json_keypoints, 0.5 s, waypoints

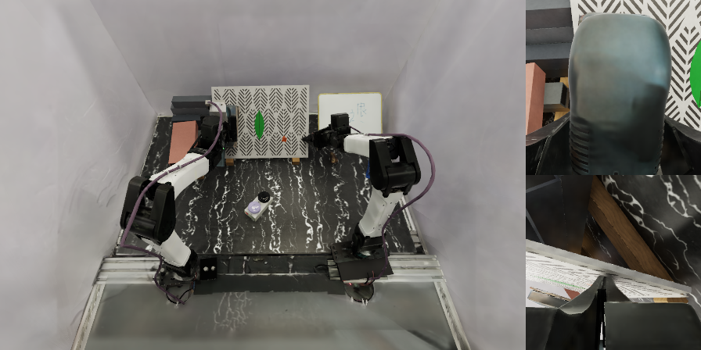R 479 -206 84, 71 31 -64, -61 -19 -77, 0. L 481 145 196, 95 -10 -29, -12 -99 -4, 69. Camera -150 46 852, 52 -4 -86, -11 -99 -2
{"right": {"points": [394.7, -243.7, 160.4, 485.5, -204.0, 91.8, 473.3, -207.8, 76.4]}, "left": {"points": [367.2, 157.0, 230.8, 476.3, 100.9, 194.5, 486.7, 188.9, 198.0]}}

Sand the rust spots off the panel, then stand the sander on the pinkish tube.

{"right": {"points": [403.6, -242.2, 157.0, 496.9, -206.6, 89.7, 484.9, -210.4, 74.1]}, "left": {"points": [339.7, 122.5, 296.4, 454.0, 83.5, 276.6, 460.0, 131.4, 275.8]}}
